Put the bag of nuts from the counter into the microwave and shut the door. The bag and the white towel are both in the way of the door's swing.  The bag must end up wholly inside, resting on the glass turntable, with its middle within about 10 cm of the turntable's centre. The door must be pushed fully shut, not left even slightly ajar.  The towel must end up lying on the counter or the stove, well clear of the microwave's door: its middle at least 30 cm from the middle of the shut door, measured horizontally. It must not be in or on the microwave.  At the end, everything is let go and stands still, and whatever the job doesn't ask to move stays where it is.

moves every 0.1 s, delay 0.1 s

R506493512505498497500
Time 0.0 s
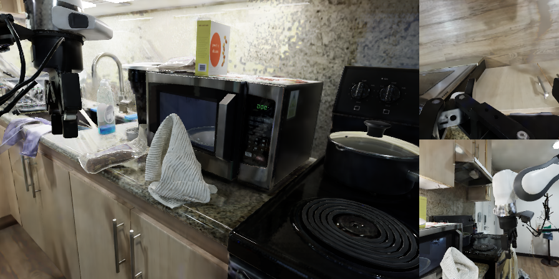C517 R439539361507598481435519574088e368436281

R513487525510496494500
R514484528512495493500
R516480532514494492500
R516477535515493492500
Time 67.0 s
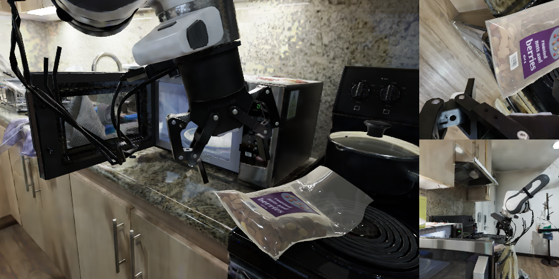C517 R513540336529595508592470525088e391440288

R498498500
R498498500
R498498500
R498499500
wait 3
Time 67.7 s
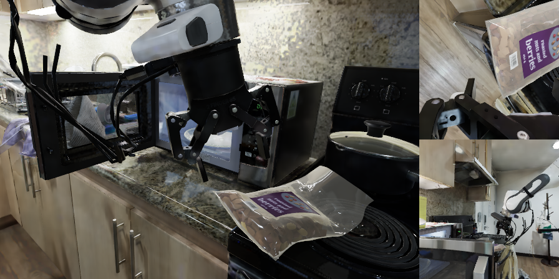C517 R513540336529595508592470525088e390440288

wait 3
R501512500502499493500
R503522499504498486500
R504532498506498480500
R503537496506497477500
R505538497506496477500
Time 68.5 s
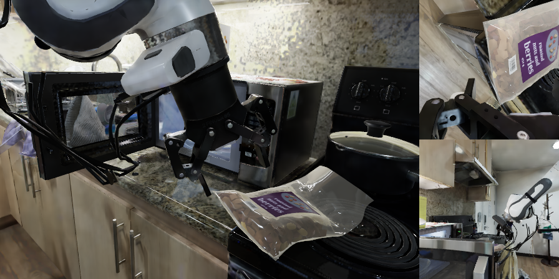C517 R515545336541590513587457525088e391440288

R507537499506496477500
R515534505506492480500
R521530509505489483500
R523523511504489487500e547521500
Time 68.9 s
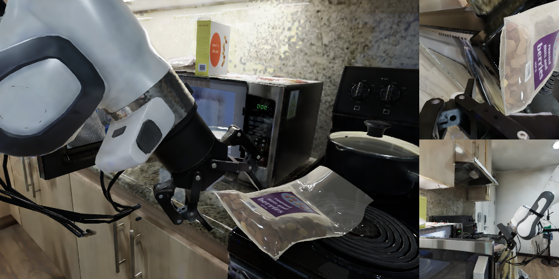C517 R516555336558579521574438526088e396442291

R524518511504489490500
R523515513504491492500
R522511517505492494500
R519510518505494495500
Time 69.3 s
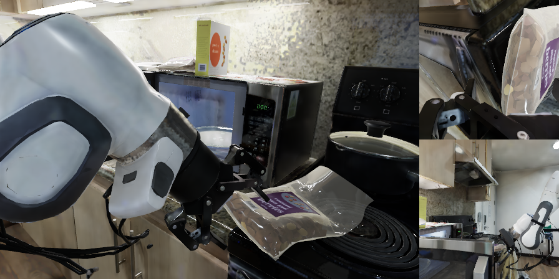C517 R520560336563572528565431532088e406447290

R517509517505495497500
R515508516505496497500
R515507515505496498500
R514507514505496498500
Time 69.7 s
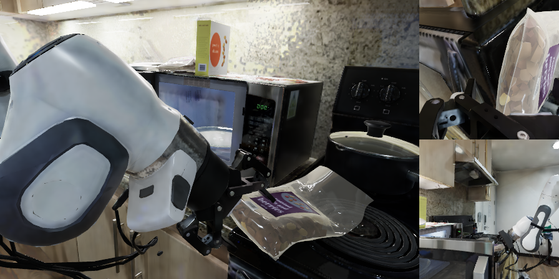C517 R523562339564570532560428535088e411450289

R513507513505497499500
R510506511505498499500
R508505511504499499500
R506504511504500500500
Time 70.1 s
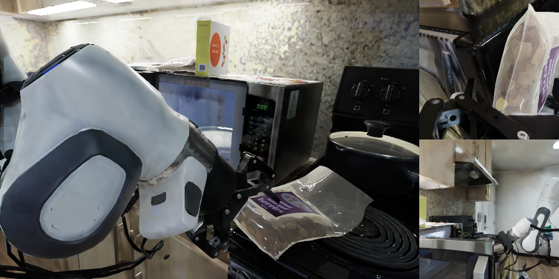C517 R526563340564568535558427536088e414452288

R504503510504500500500
R504503510504500500460
R503503510504500500460
R503503508503500500460
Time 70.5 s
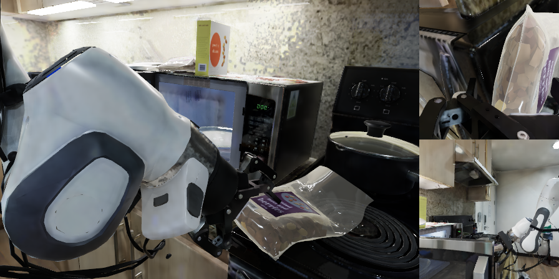C517 R526563341564568536558426535080e415452289

R503503505502500500460
R500507502501500502460
R499509500500500502460
R498510499499500502460
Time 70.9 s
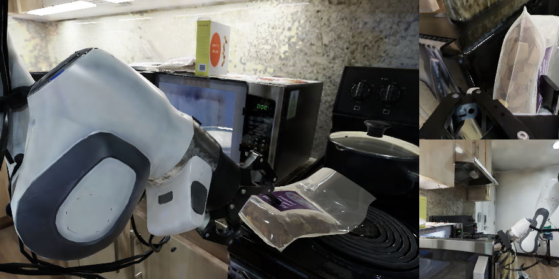C517 R528561343565565538557424533062e416453289

R497510499499500502460
R497510498
R497510498
R496510498
R496510498
R496510498
R496510498
R496510498
R496510498
R496510498
R496510498
R496510498
R496510498
R493489499500498500490
R489468501501497497490
R482450505502496495490
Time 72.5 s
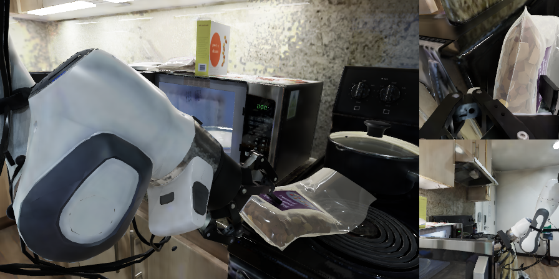C517 R528560343565565539556424532060e416453288

R474438508503495494460
R463447514502495495460
R455459517501495497460
R452467522501494497460
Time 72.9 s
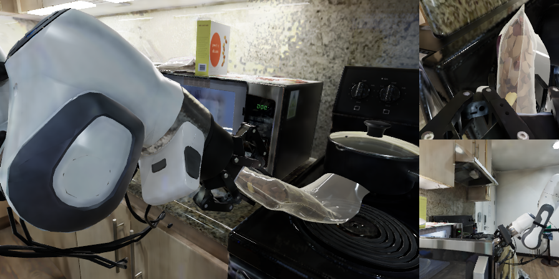C517 R523549348566561545551421533045e411449286

R462471517501496497460
R463474518501496497460
R464475519501496496490
R461476523501496496490
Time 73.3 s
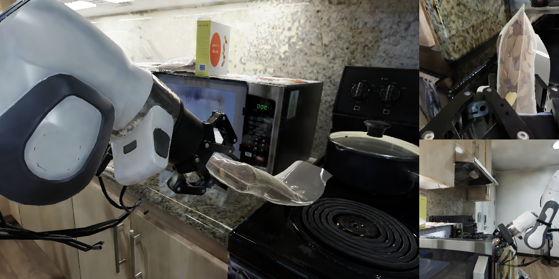C517 R512548355562562549550421537044e405445287

R468477518501497496490
R467477518500496495490
R466477518500495495490
R463477520500495494490
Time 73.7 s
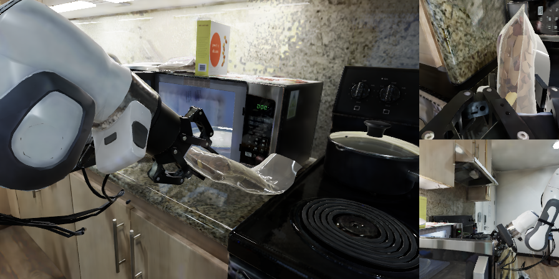C517 R504548363559562552549422538044e401444288

R470477515500496494490
R469477517500496494490
R467477518500496494490
R464477521500495494490
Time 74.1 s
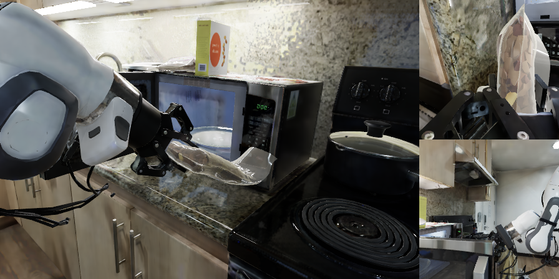C517 R493548372556562555547421540044e398443290

R470477515500496494490
R470477516500496494490
R470477516500496494490
R467478520500495494490
